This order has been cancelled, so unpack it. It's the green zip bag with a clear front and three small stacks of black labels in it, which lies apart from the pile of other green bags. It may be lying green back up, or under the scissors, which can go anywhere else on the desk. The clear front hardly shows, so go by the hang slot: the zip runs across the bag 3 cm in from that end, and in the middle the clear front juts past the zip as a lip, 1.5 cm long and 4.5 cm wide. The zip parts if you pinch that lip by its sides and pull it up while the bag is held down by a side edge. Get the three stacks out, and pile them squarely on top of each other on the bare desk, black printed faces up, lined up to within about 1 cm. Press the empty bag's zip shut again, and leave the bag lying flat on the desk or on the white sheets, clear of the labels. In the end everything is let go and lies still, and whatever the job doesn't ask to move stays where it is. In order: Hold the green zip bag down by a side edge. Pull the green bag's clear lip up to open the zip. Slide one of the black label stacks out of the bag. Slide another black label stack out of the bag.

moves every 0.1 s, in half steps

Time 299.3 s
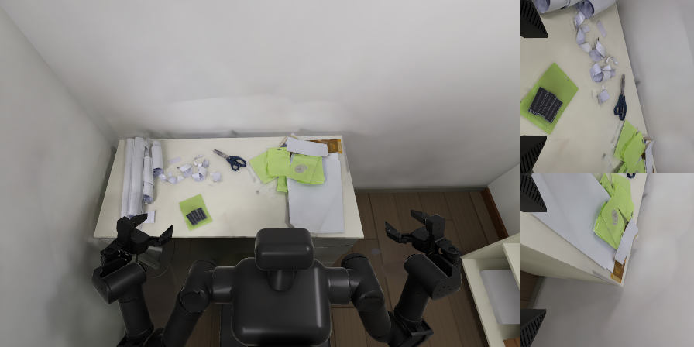C561 R623769351470558576593499538108e607784254 L402773351533559574591502459108e412777242

L502506504500508504500
L505510510500518506500
L511524521497536512494
L512534529497552518494
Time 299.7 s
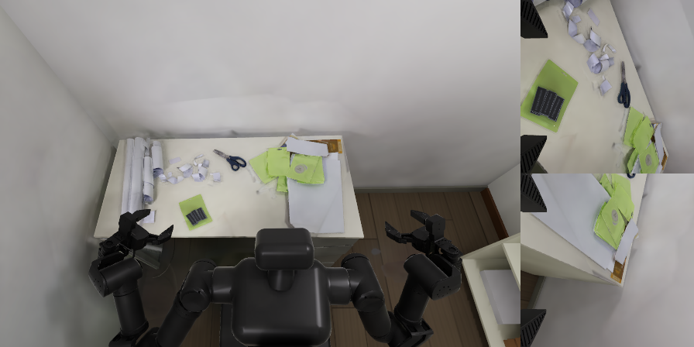C561 R623769351470558576593499538108e607784254 L404775354539560569584508446107e408774243

L516546535497562522489
L516550537497568524491
L518552539495570524489
L516550541497570524492
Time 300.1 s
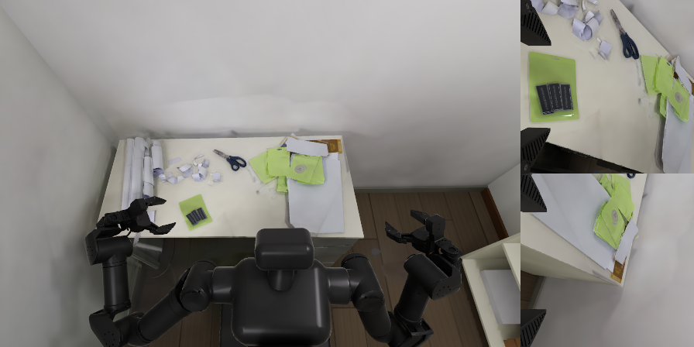C561 R623769351470558576593499538108e607784254 L408784362557571541539520410094e390762259

L514548541497570524489
L512548541497570524492e437404620
L512548539496570526489e448376633
L508554537494568528492
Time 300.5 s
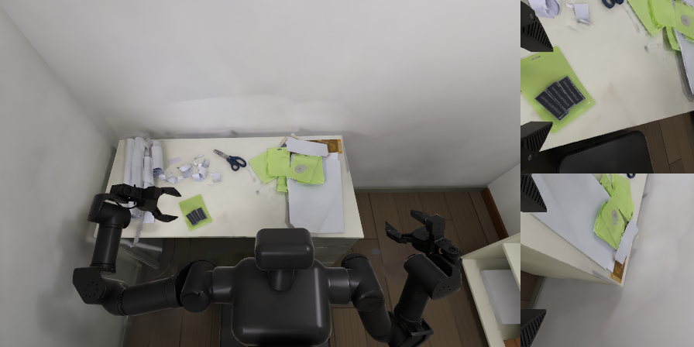C561 R623769351470558576593499538108e607784254 L412793371557582510485523404082e380741285

L508554537494568528489
L500556532494568532492
L496564528492570534489
L504562532492570530492
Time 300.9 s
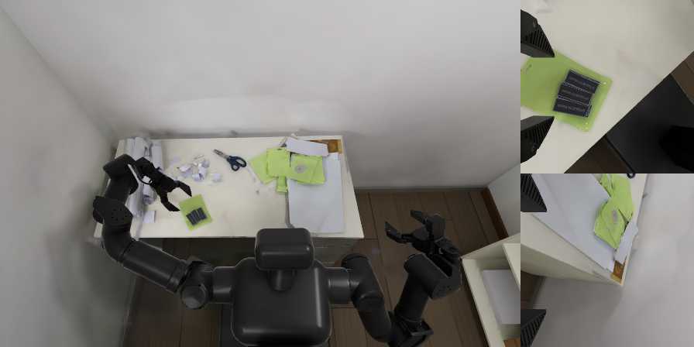C561 R623769351470558576593499538108e607784254 L414801378539591486440514421072e388717319

L510550537497562524491
L508544535497556522494
L505532524497540516494
L507522518499524510500
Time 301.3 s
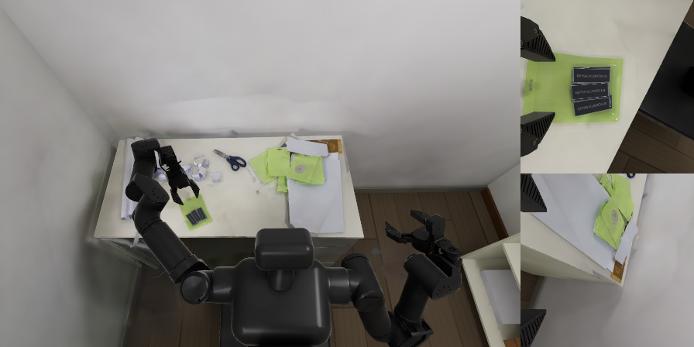C561 R623769351470558576593499538108e607784254 L416809385516595472412501453062e407726342

L500510508500510504500
L502504504
hold
hold
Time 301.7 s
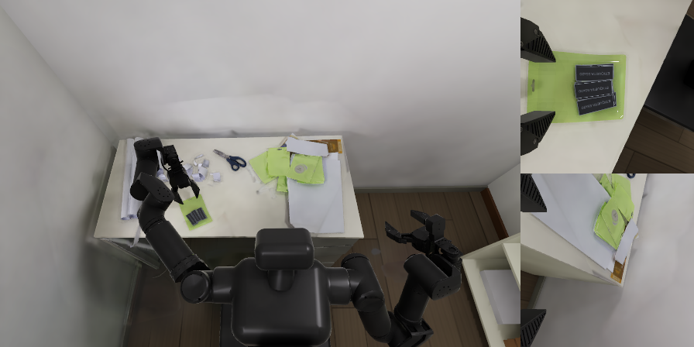C561 R623769351470558576593499538108e607784254 L416810385514595472410500456060e409728344

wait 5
L500516498
L498532496
L498542494
L500546496500502500500
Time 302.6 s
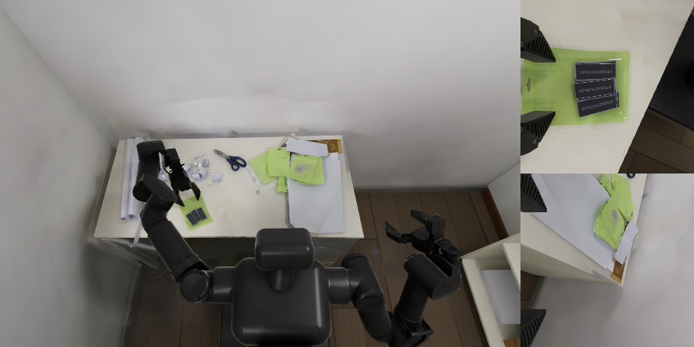C561 R623769351470558576593499538108e607784254 L416816385514595472410500456060e410732344

L500536496
L500522498e500518498
L500512500
L500514500
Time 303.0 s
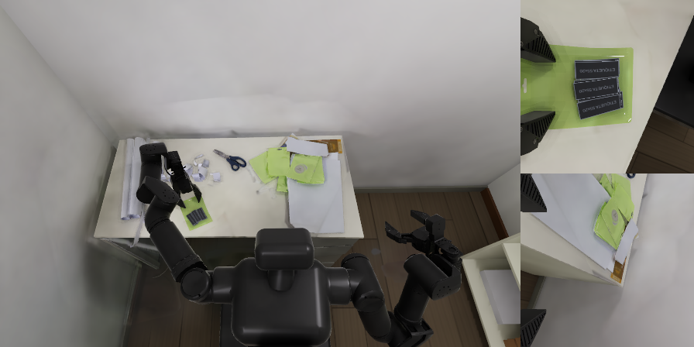C561 R623769351470558576593499538108e607784254 L416820385514595472410500457060e412736345

L498510498
L498508496e494498496
L500506496
L500506494
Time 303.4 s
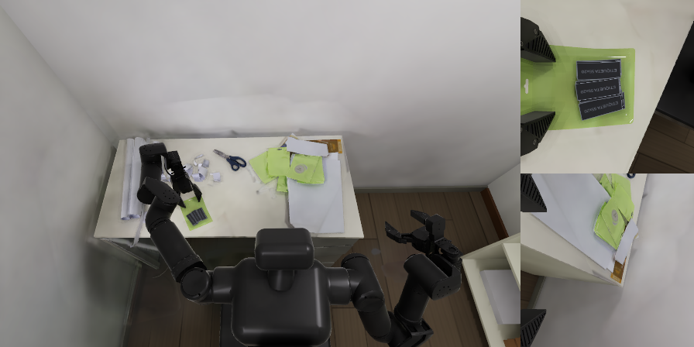C561 R623769351470558576593499538108e607784254 L416820385513595472410500457061e412737345

L498508494
L498506494
L498506494
L498508494
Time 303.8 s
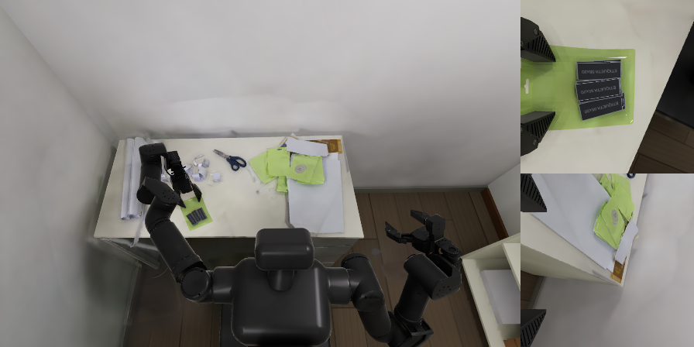C561 R623769351470558576593499538108e607784254 L416820385514595473410501457061e412737345

L498508494
L498506494
L498506494
L498506494
L498506494
L498504494498500502491
L498500496498500502491
L498496496500498500484
L498496496500498500487
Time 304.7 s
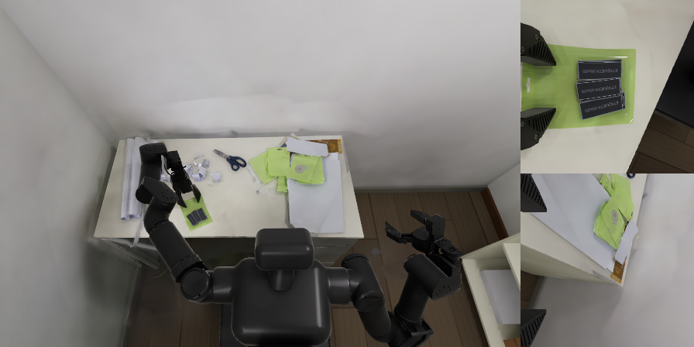C561 R623769351470558576593499538108e607784254 L416820385513595473410500456050e411736345

L498496496498500500478
L498500498498500500483
L496504498500500500489
L496504498500500502489
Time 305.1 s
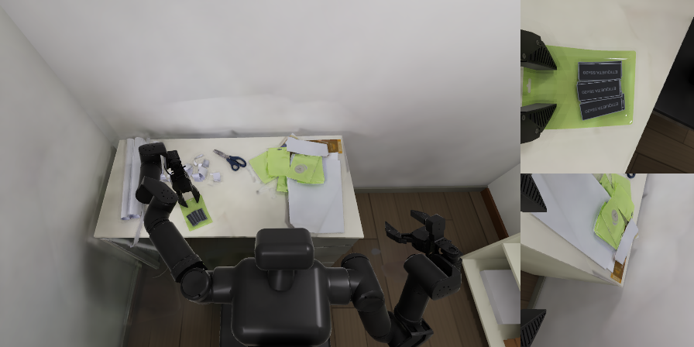C561 R623769351470558576593499538108e607784254 L416819385514595472410500457042e411735344

L496502498500500502489
L496488498
L496474496
L496480498
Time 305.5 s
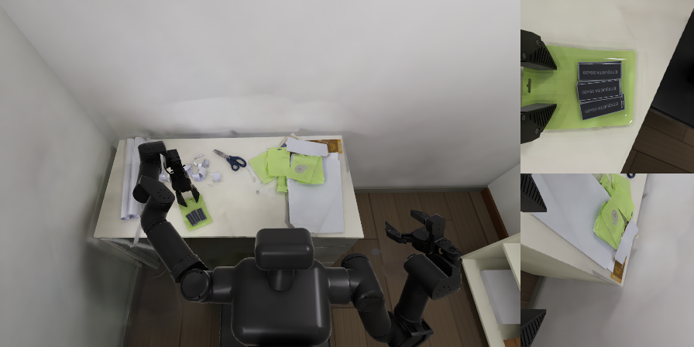C561 R623769351470558576593499538108e607784254 L416816385513595472410500457042e409733344

L498492500e490502493
Le494508496
hold
hold
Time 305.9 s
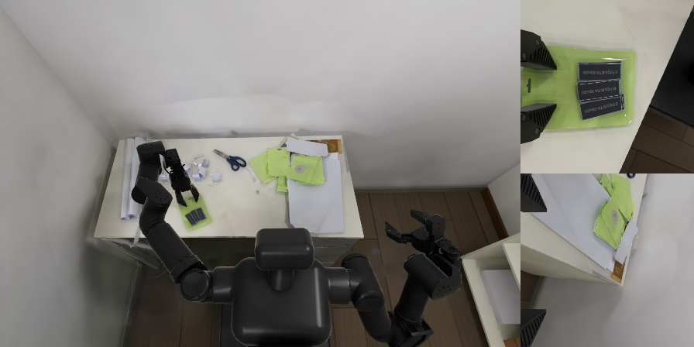C561 R623769351470558576593499538108e607784254 L416816385513595472410500457042e408733343

hold
hold
hold
R484504503498500504500 L504494500496494498490
R468508506496498508500 L508488498494490496490
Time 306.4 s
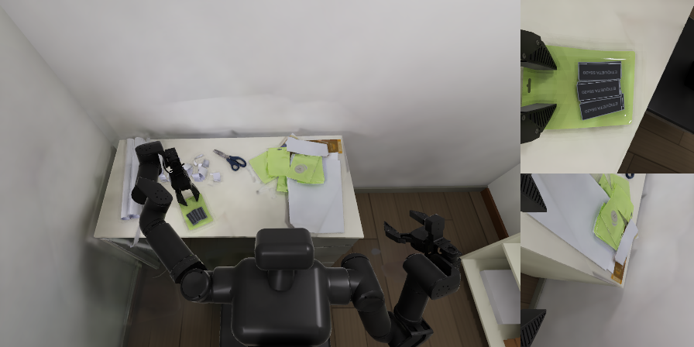C561 R622769351469558576593500537108e607784255 L417815385515595472411501455042e408733343

R431516514489496517491 L516486495490482495490
R403522520484496525491e523492515 L528480494486474491490
R382528523492486528484e512488493 L539478492486460491490
R427510510489496517488 L524490493492474496490
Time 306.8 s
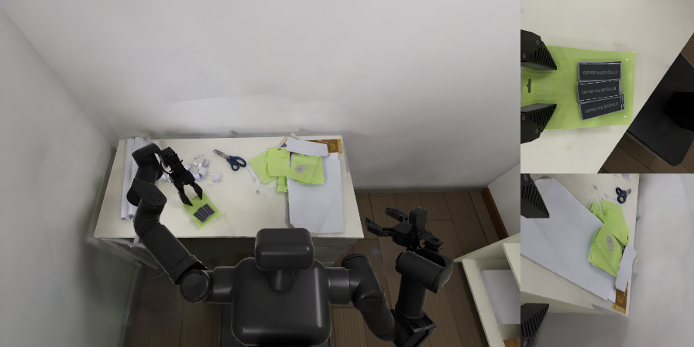C561 R604774356456557570589518541096e611782256 L423811384527591468423501436042e404730339

R472504502490504507492 L506494494
R433510508483502519500e563438484 L526494496494478496490
R383518515478498531491e560442496 L552490493492450494490
R343526519473496543492e563430488 L563488488494440494490
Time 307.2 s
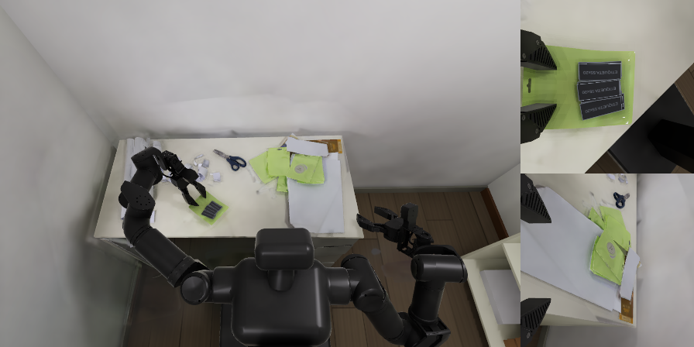C561 R595777359452557566588526540087e618775253 L430810384538589474442500418042e397724333

R318530521469494550485e563424488 L567488486496440494490
R307540519463496556489e560432502 L569490486496442492490
R317550517459496556485e549454525 L567490484496442492490
R341556511463492546489 L563492486498440494490
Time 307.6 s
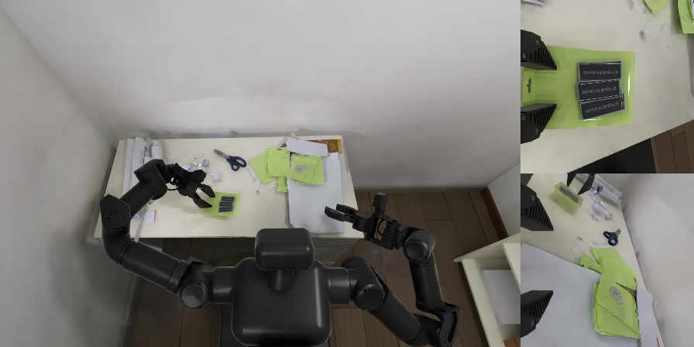C561 R566781364435551557575556536073e626766254 L441809383549587490480500402042e387719319

R363546514474492537485 L563492486500440494490
R367536518478492535489 L563492486500440494490e468528430
R367534518480492535485 L557494487500446494490e477532445
R367532520480494535489 L555492489500452494490
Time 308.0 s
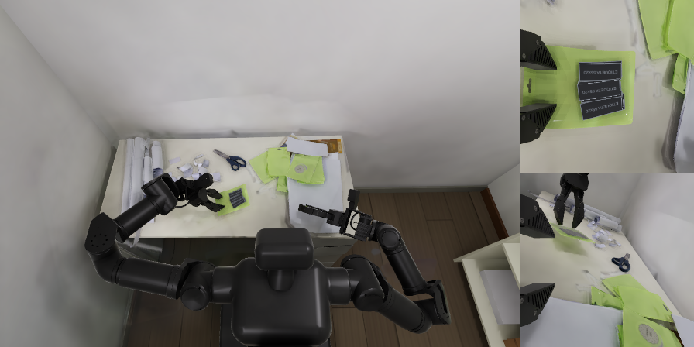C561 R539789368421540546556579527057e628769266 L452809382551585513525500403042e381723305

R368532522480494533485 L539492492500466496490
R368530524480492533489e448566573 L524494493502480498490
R376524527482494531488e434566566 L510496501502490500490
R384520529486496527493 L504498498
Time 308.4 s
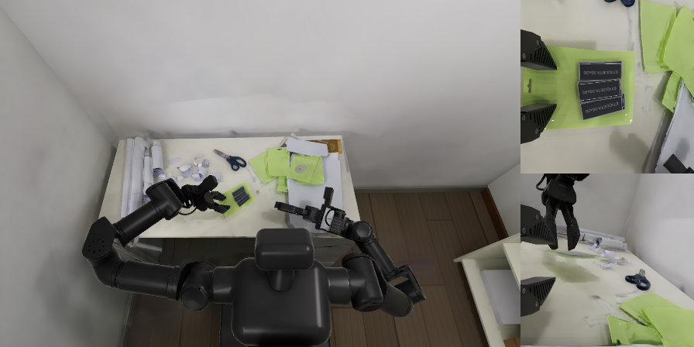C561 R514796373411527538535592516042e618782280 L458808381549584523543500410042e380725302

R400514528491496519495
R416512527493498514500
R445506521495500510500
R463504512498498506500
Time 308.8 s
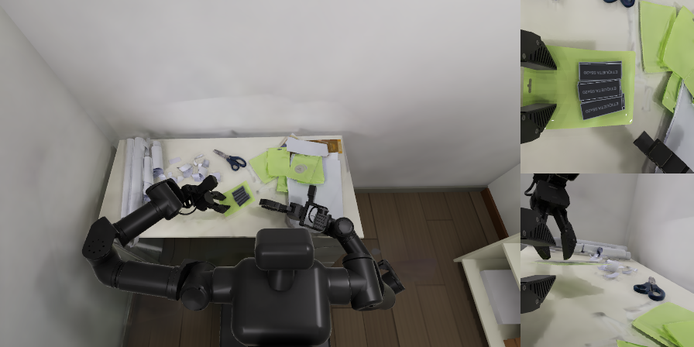C561 R496799378408519535524596511037e606790288 L458808381549584523543500410042e380725302

R485502509
R496498506
hold
hold
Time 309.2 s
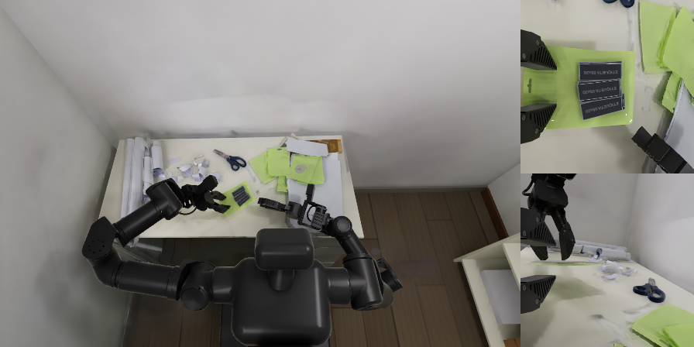C561 R495799379408518535524596512037e604791290 L458808381549584523543500410042e380725302

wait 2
R488502503
R478504507
R463506512500500500495
R455508519500502500495
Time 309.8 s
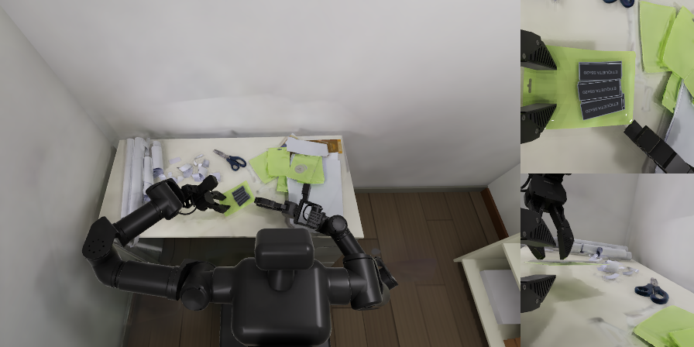C561 R490800381408519534524596511035e601792292 L458808381549584523543500410042e380725302

R459506516500500500494
R469504512
R485502509500500500468
R496500504500502502469
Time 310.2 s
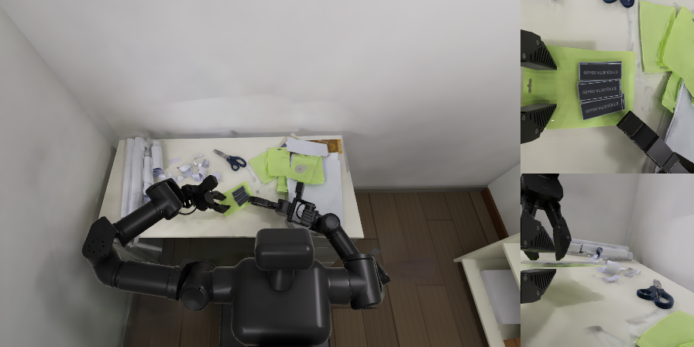C561 R485801382408519534524596511021e596794295 L458808381549584523543500410042e380725302

R502500502500502500480
R500498500500500500494
R500498500500500500494
R500498500500500500494
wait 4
L498492500
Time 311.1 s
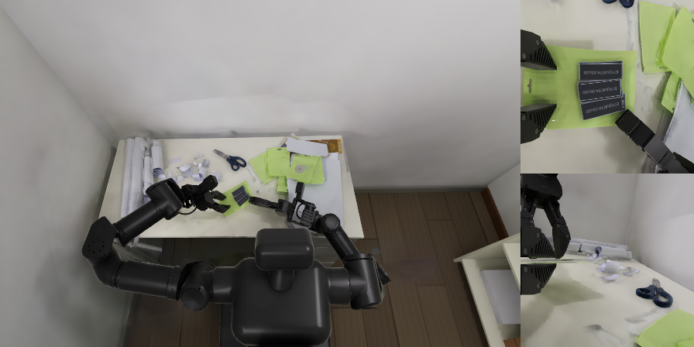C561 R485801383408519534524596511007e596794294 L458807381549584523543500410042e380725302

L498484498
L498478498
R502504502 L498476500
R504508502 L498474500
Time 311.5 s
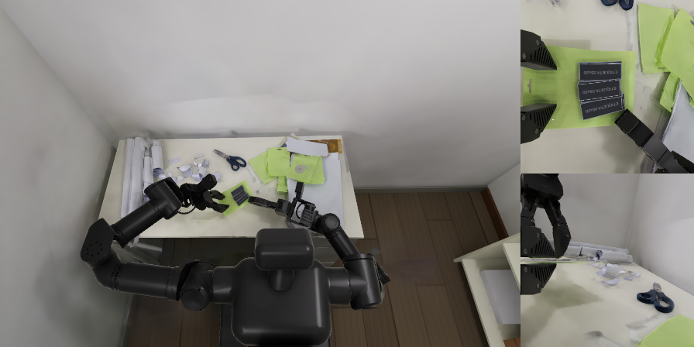C561 R484800382408517534522597512007e596794294 L457805380548584523543500410042e380725300

R504510504 L500472500
R504512504500502494494 L500484502502500494490
R504512502503502490494 L500494502505500490490
R500512500505502486493 L500506500507500486490
